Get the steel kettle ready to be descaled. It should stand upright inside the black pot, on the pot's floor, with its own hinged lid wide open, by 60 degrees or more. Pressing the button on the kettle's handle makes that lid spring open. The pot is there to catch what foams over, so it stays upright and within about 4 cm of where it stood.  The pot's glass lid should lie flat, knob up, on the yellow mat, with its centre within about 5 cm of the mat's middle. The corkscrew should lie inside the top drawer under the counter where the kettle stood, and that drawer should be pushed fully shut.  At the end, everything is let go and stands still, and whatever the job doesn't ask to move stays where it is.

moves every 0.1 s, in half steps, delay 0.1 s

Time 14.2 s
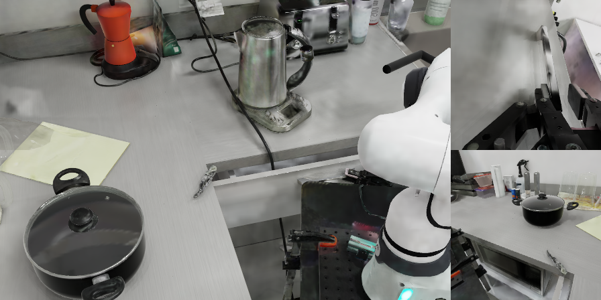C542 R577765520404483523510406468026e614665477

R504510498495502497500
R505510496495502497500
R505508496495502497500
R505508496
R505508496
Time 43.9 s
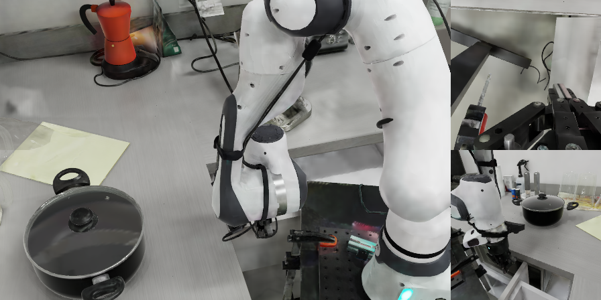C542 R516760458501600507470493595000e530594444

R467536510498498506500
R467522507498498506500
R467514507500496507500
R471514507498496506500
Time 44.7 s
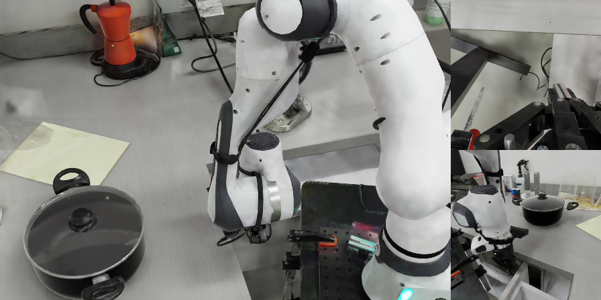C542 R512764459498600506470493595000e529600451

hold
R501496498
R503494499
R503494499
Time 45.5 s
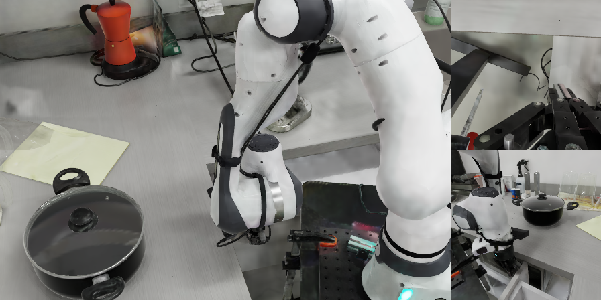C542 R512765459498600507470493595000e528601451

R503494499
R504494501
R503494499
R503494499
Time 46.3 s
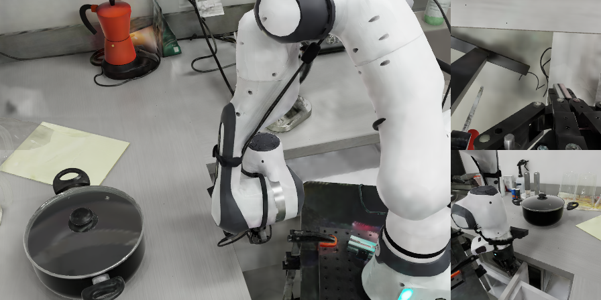C542 R512764459498600507470493595000e529600450

hold
R496504524502478501500
R495504552505458503500
R498504580508438506500
R500504598510428507500
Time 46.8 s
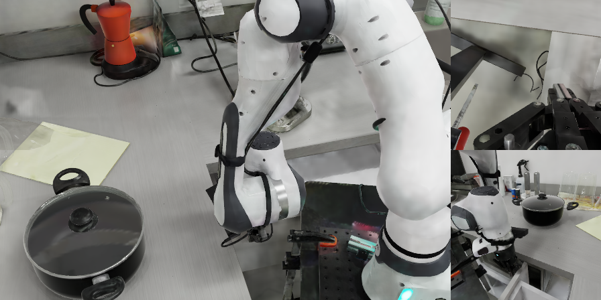C542 R511764462496600507456491589000e530600452

R499504610511422505500
R499504629512418503500
R498506633513418499500
R497506632511420495500
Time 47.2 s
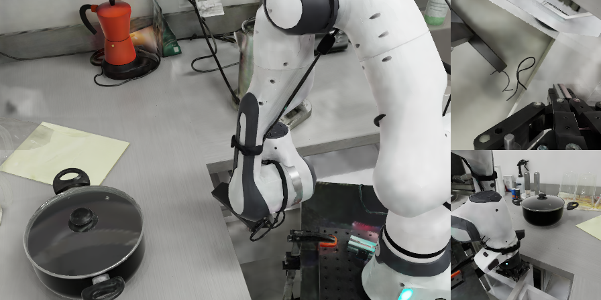C542 R512765474491599506421489561000e535600457

R495506624509420489500
R494506614505422484500
R495508602504422479500
R493510594504422476500
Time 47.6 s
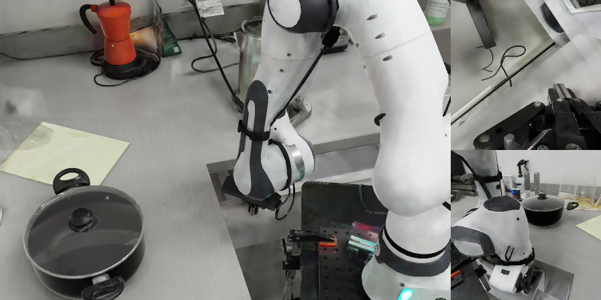C542 R514765486496600504405494531000e536600457

R489510589507420476500
R489512589507420476500
R489518596515424474500
R490524606522426474500
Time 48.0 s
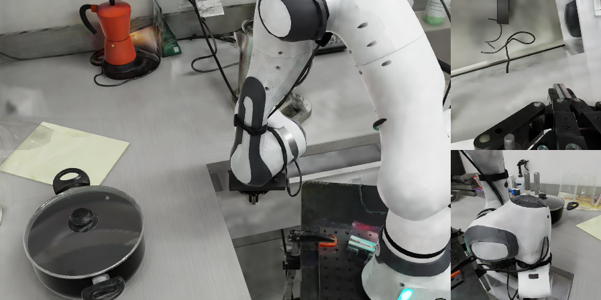C542 R514765495506600505400507494000e531600453

R486528608536438478500
R484532607543450483500
R480534599553462489500
R479536594558472493500
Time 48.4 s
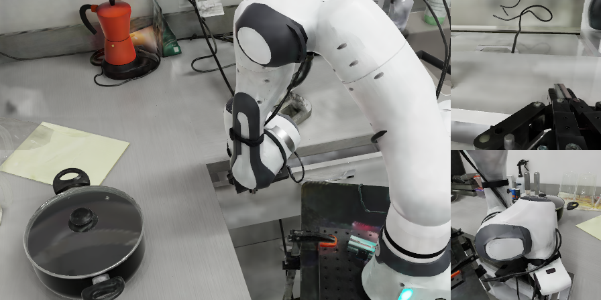C542 R514765505513596523406519473000e520607443

R478536588562480498500
R475534584563484499500
R475532577558484500500
R476528573550486500500
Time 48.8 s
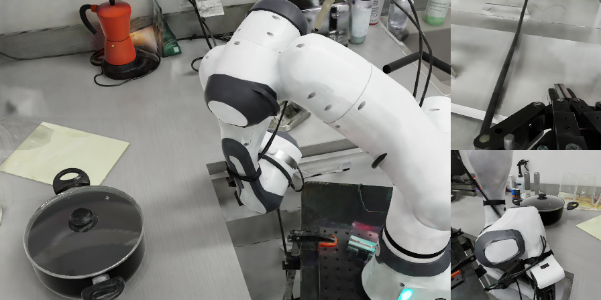C542 R513767512513587547407527474000e506621429

R476524568540486500500e459638432
R477520564535488502500
R479516561529490503500
R480512556526490500500
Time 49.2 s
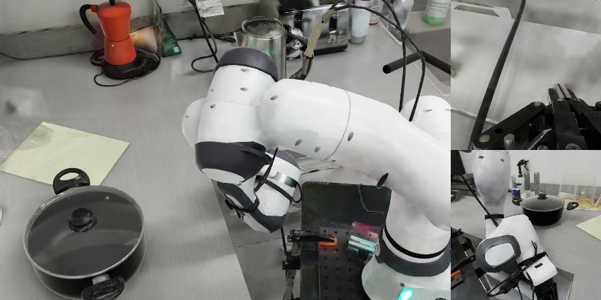C542 R512769517512579560408531477000e500636417

R481512554526490500500
R481510550526490500500
R483510544522490500500
R486510536516490501500
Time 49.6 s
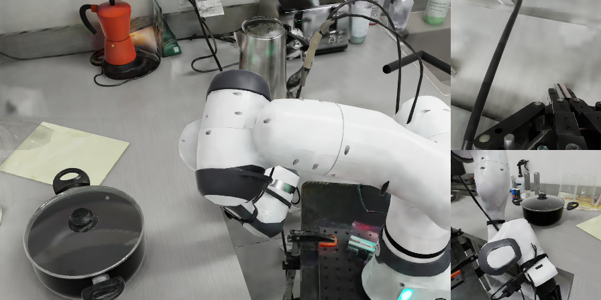C542 R511769520512574566408533479000e499642413

R486510532513490502500
R487510527511492502500
R487508527509492501500
R488508526509492501500
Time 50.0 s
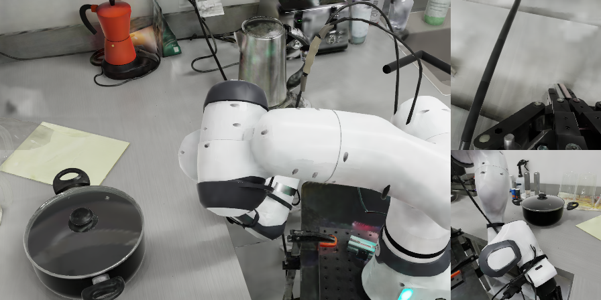C542 R511770521511573567408533479000e499646412

R487508523507492500500
R490508519506492499500
R492506512504494498500
R500500500500500500500
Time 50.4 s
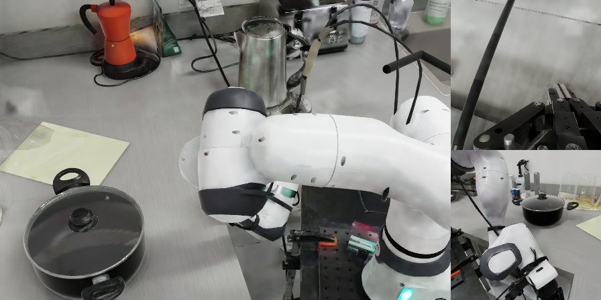C542 R510770522509572569408533478000e499648411

R500500500
R504496491
R504496491
R505488470473498494500
R508480448447496486500
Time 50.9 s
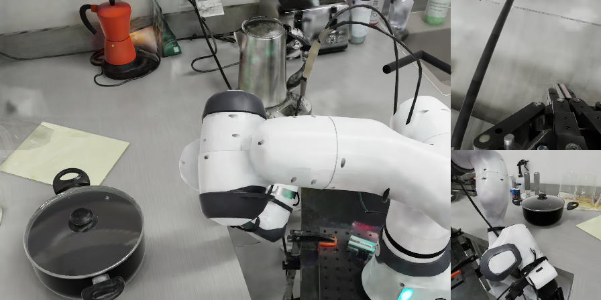C542 R510771522509572569409534477000e499645414

R510454427426492482500
R513418411414490481500
R504372400416484490500
R491340386423478497500
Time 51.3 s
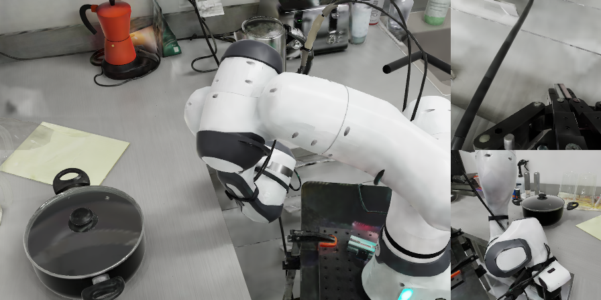C542 R513769518517587546415536463000e507625428

R472322379433474504500
R465322369442470505500
R445322363456464509540e676302465
R430322363468460512540e662334437
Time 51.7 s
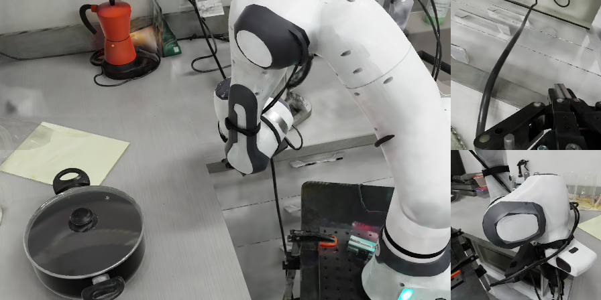C542 R507747510512597523419523446002e527594438

R416326363477458516540
R408330360481460518540
R407334364485460519540
R408336370488460518540
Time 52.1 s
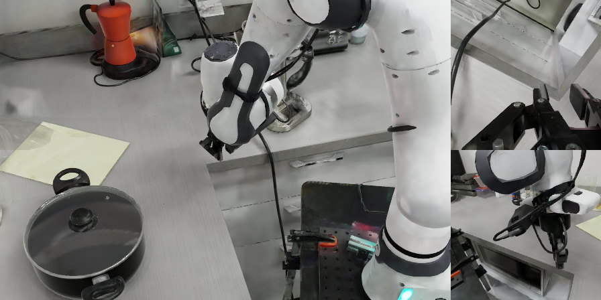C542 R489724497498598518428511431040e543577430

R409348366492462519538
R408358360493462517529
R406382345496462517519
R403400335499464516510
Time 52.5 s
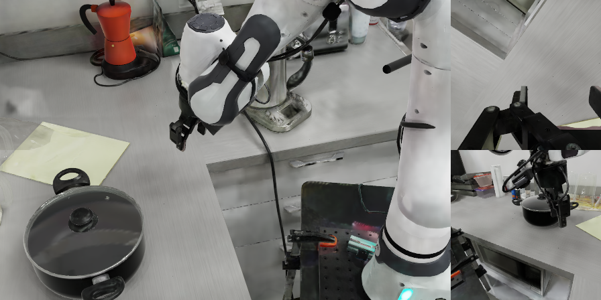C542 R470703483484597515439503420077e554570422

R402428325502466516500
R404448322503470514500
R402462322504474515500
R398472327509476515500
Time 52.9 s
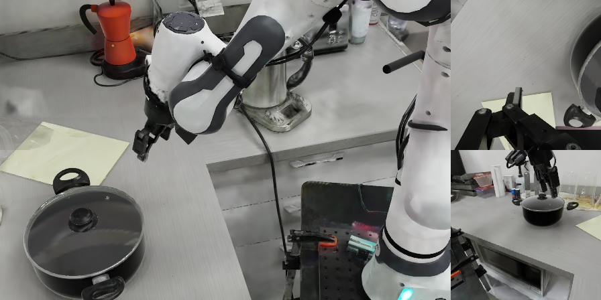C542 R452694460472595513452498412078e557568416

R402476340509478515500
R403482352510480514500
R422490382508484510500
R439496407507486507500
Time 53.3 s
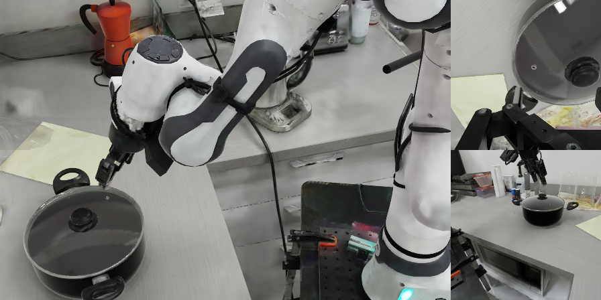C542 R436691438463592514461498408078e553569413

R466498442505490503500
R486500467504494501500
R500498481
R507498483
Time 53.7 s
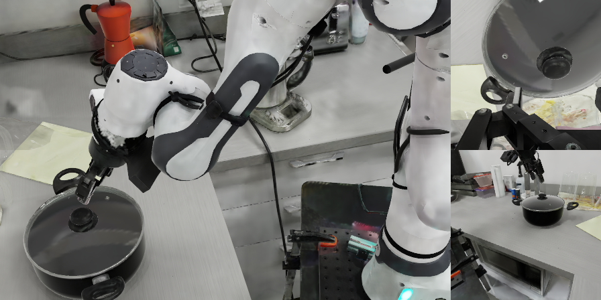C542 R431691433461591514463498407078e550570412

R509498482
R511498483
R511498483
R512498486
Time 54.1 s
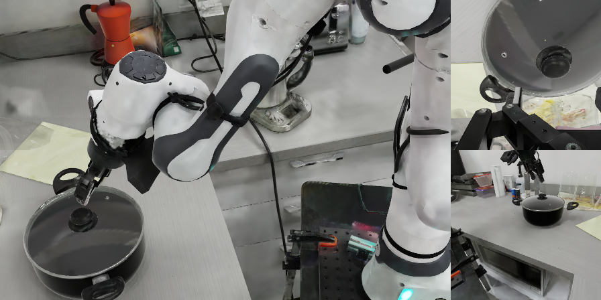C542 R430691432461591514464499407078e550570412

R512498489
R513498494
R513496499
R512496501
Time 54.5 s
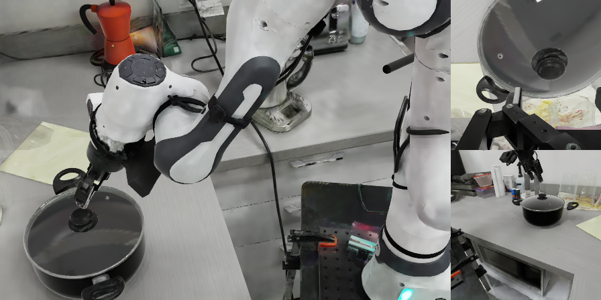C542 R431691430461591514465499406078e550570412

R509494501
R506496502
R503496502
hold
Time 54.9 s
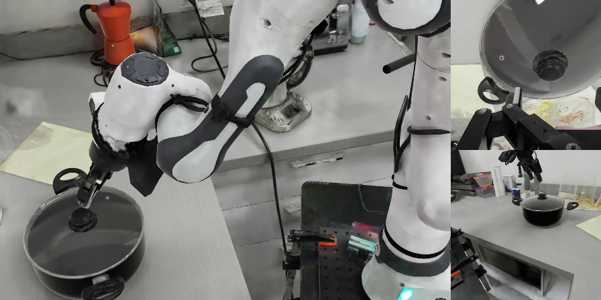C542 R432690431461591514465500406078e551570412

hold
hold
hold
R486524503500500500492
R474546502500500500492
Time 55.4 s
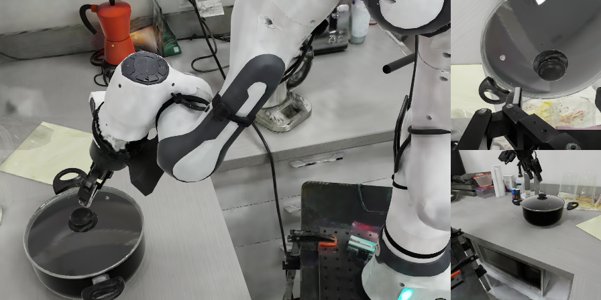C542 R432691431462591515465500406072e550570412

R459570504500500500494
R442588505
R434584509
R436576510
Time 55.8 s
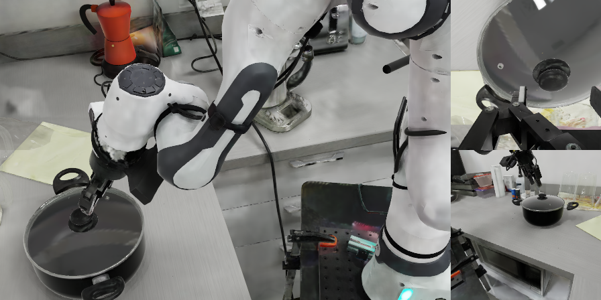C542 R430700431463592514464500407069e544573413

R441562509
R448550509
R453542510
R456540509501498506500
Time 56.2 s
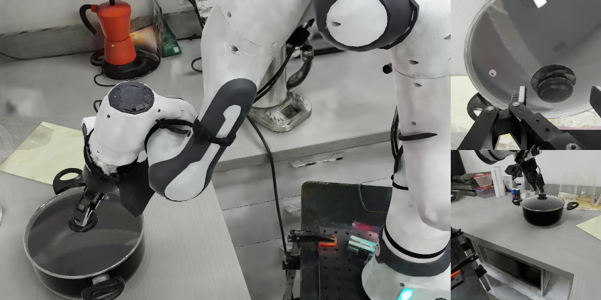C542 R426706431463592514464500407069e537577414

R461532508501498506500
R467524507
R471516505
R473512504
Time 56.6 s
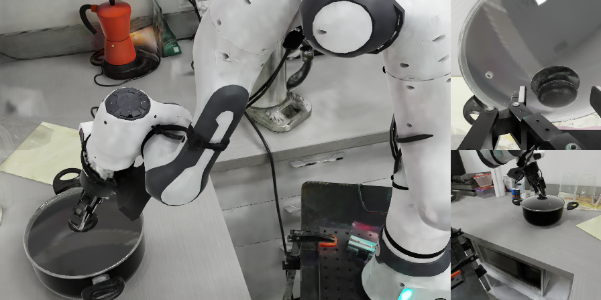C542 R425709432463592514465500407069e534579414

R474510502501500506460
R476510503501500506460
R479512503501500503460
R484510502501498503460
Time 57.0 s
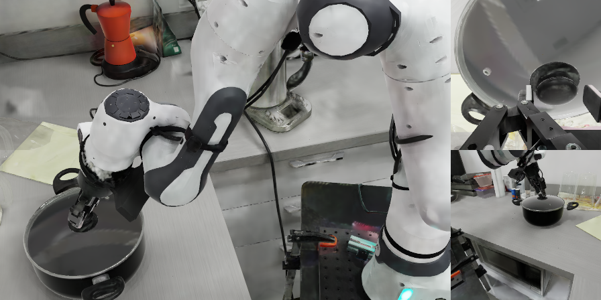C542 R423709432462591514465500407047e533579414

R490506501500500500460
R496506499500500500460
R498506499500500500460
R498506499500500500460
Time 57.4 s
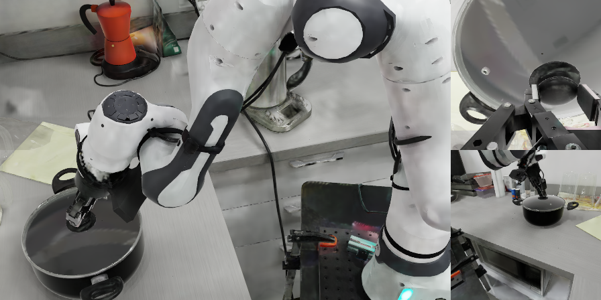C542 R421709432461591515465500406045e532580414

R501506498
R501506498
R501506498
R501506498
R501506498
R501506498
R501506498
R501506498
R501506498
R501506498
R501506498
R503506499
R503506499
R503506499
R503506499
R503506499
R503506499
R503488499
R503470499
R503446499
R503420499
R495402526
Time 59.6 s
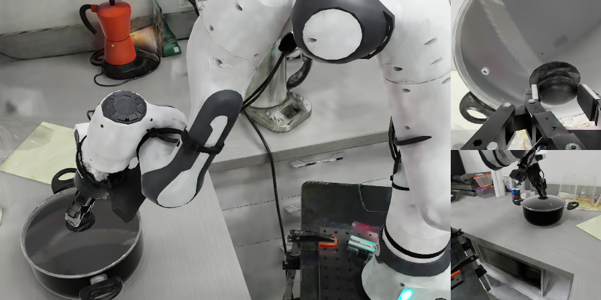C542 R421708432462591515464500407045e533580414

R485388552500502500490
R473402599499506502490
R465424633502508501490
R461448654500508500490
